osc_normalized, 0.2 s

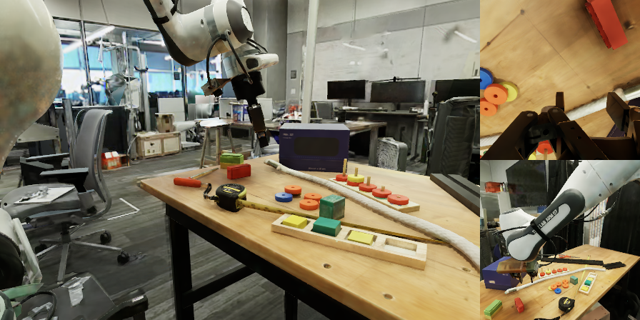R 598 249 100, 17 -18 -97, 66 75 -2, 45. Camera 58 -288 220, 64 74 -21, 75 -66 -1

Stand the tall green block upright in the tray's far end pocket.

[-0.046, -0.151, 0.001, -0.026, -0.058, 0.106, -0.09]
